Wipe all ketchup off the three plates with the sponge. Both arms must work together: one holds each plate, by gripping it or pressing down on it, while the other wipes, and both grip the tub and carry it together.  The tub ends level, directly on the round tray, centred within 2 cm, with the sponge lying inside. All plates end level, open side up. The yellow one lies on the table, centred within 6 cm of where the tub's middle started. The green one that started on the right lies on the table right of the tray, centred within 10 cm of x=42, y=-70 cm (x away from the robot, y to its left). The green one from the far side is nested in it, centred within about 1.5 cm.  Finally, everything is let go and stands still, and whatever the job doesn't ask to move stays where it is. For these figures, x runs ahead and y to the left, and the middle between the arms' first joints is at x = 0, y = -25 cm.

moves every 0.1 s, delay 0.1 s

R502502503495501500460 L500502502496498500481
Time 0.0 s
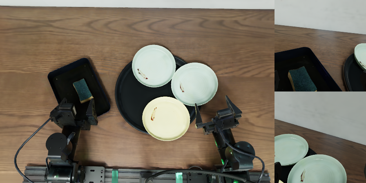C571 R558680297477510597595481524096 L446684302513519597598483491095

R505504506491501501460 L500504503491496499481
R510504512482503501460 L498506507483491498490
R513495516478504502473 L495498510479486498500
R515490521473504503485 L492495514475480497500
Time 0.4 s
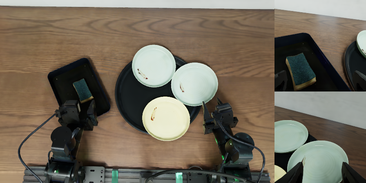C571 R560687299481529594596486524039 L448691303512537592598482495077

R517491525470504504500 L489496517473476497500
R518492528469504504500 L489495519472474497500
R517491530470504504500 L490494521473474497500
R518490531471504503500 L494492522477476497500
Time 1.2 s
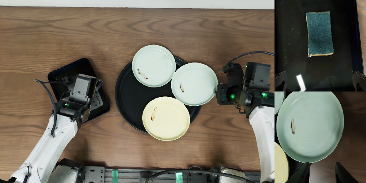C571 R571693311482592534598515511031 L446700309484590541591497541077

R524497534476505499500 L499489513503494498500
R520496528484505498500 L498489510504496499500
R517496524490504498500 L498489510504497499500
R512494515497503498500 L498489510504497500500
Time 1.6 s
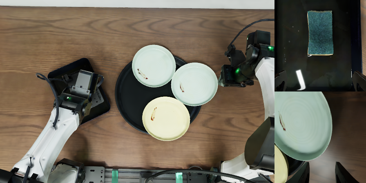C571 R576694319481598504598519502031 L446700310484591538589498545077

R510493513501503498500 L499489510504497500500
R507493508502502499500 L499491508503498500500
R507493508502502499500 L498495504
R506494507502502499500 L498498502
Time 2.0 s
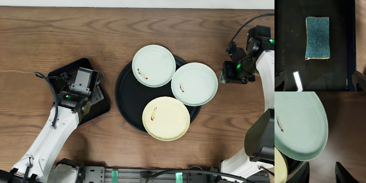C571 R577693321482598501598518501031 L446698312484590540589495546077

R506495508502502499500
R505496506
R503498504
R501499501
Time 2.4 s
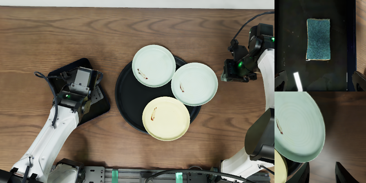C571 R578692323483598503599517500031 L446698312483590541588496547077

hold
hold
R500508502 L498507503
R500516503 L495513507
R500531503499501501500 L492526513
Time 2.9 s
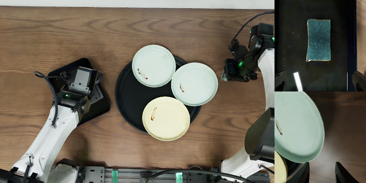C571 R578692323483599504599517500031 L445698313483590541588495548077

R499545500496501501500 L490538513498502500500
R497550495494501502500 L488549508495503501500
R496547494495501501500 L489552505493505501500
R494536493496500501500 L492547504494505500500
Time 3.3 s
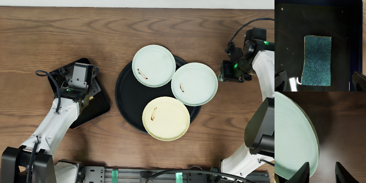C571 R579704326483598504599517498031 L441706322481588544586493550077

R492529492497500501500 L494543502494505500500
R490521492497499501500 L497535498494505499500
R488516492497499501500 L499530496495505499500
R489512492497499501500 L502521493496505499500
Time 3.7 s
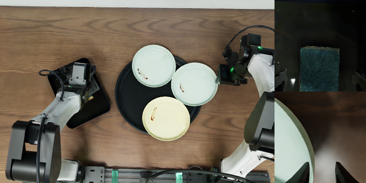C571 R579711327483598504598517497031 L437717327480588543586495550077

R489510493497499501500 L504516490496505499500
R491510492497499501500 L504513489496504499500
R492509492497498501500 L504512490496504499500
R492509493498498501500 L504512490497503498500
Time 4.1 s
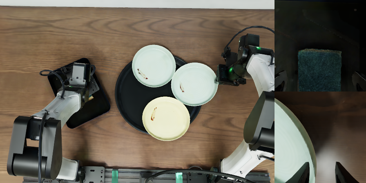C571 R578711327483598504598517496031 L437718327481588542587496549077

R492509493498498501500 L504511490497503498500
R493507494 L503509491497503499500
R495504496 L502505495
R498501499 L501503498
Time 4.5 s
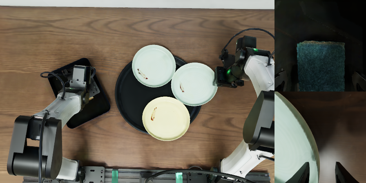C571 R577713325483598502598518497031 L438721325482590541588496547077

hold
hold
hold
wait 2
R499500500500500500470 L500500500500500500460
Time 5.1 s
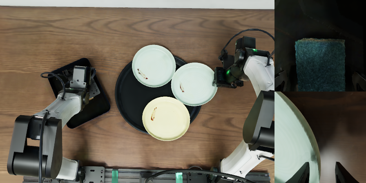C571 R577713325482598501598518497031 L438721325483590540589496546077

R499500500500500500470 L500499500500499500460
R499500500500500500492 L500499500500500500460
L500499500500500500460
L500499500500499500460
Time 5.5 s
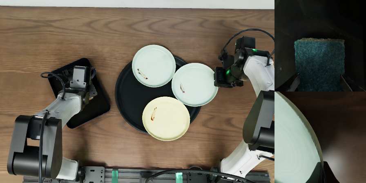C571 R577713325482598501598518497003 L438721325483590540589496546041

L500499500500499500460
L500490500501500500490
L500481500502500500490
L500464502504500500490
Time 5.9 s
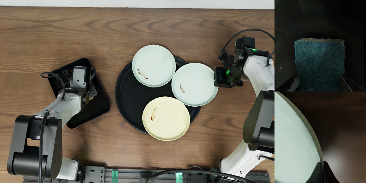C571 R576713325482598501598518497003 L438721324483590539589497546041

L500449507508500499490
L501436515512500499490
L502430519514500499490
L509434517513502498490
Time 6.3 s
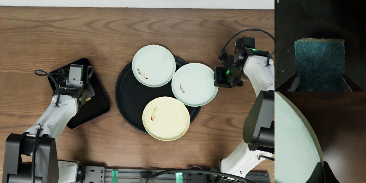C571 R576713325482598501598518497003 L438711321483590539589496546041

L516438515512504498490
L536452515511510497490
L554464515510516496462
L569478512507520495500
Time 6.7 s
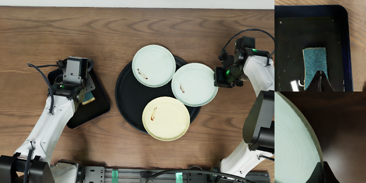C571 R576713325482598501598518497003 L444697324487587548591492540000

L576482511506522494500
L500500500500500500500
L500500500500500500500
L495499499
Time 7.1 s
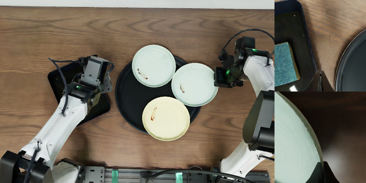C571 R576713325482598501598518497003 L458695326497586551596489525000

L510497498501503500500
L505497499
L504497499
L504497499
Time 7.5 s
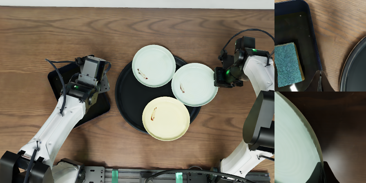C571 R576714325482598501598518497003 L457695326496586550596489526000

L504497499501501500540
L502497500501501500540
L501497500501500500540
L500497500501500500537
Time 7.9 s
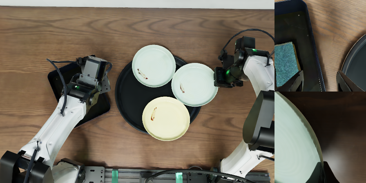C571 R576714325482598501598518497003 L458695325496586550596489525044

L500497500501500500527
L500497500501500500509
L500498500
hold
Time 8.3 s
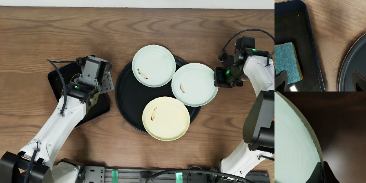C571 R576714325482598501598518497003 L458695325497586551596489525075

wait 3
L494504496499496501500
L489509491497493501500
L478518483495486502500
L470524477494481502500
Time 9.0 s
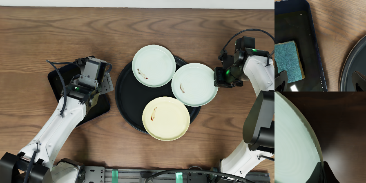C571 R576714325482598501598518497003 L457696324494587550596491528075

L468529479494480502500
L466530484495480501500
L472535498497485501500
L478540510498490501500
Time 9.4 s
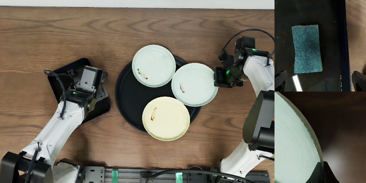C571 R576714325482598501598518497003 L448704318485589543590494544075

L483542511497495501500
L485540508496497501500
L488531506496499501500
L490527504496500501500
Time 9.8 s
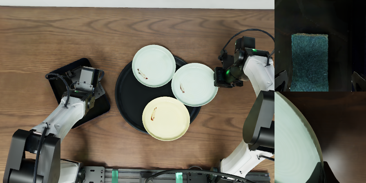C571 R576714325482598501598518497003 L444715322482588543587494550075

L493519500496501500500
L495514498496501500500
L497510498497501500500
L498509498497500499500
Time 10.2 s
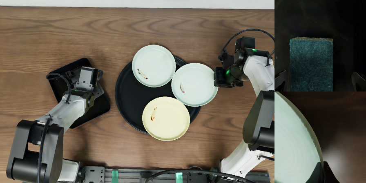C571 R576714325482598501598518497003 L442718323481588542587495550075

L498509498497500499500
L498509498497500499500
L499507498
L500504499
